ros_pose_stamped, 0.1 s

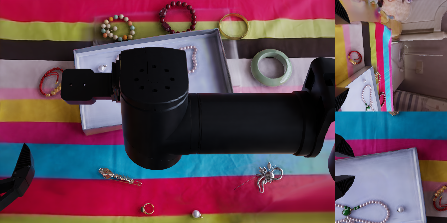R 432 50 69, 14 6 -99, 99 0 14, 30. L 362 286 138, 94 -18 -29, -19 -98 2, 94. Camera 145 7 851, 34 0 -94, -1 -100 -1
right_pose: {position: {x: 0.4315, y: 0.0500, z: 0.0692}, orientation: {x: 0.704, y: 0.706, z: 0.073, w: 0.029}}
right_gripper: {position: 0.0304}
left_pose: {position: {x: 0.3616, y: 0.2856, z: 0.1375}, orientation: {x: 0.800, y: -0.070, z: 0.592, w: 0.062}}
left_gripper: {position: 0.0944}

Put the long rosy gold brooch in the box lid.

right_pose: {position: {x: 0.4218, y: 0.0554, z: 0.0687}, orientation: {x: 0.710, y: 0.700, z: 0.072, w: 0.010}}
right_gripper: {position: 0.0310}
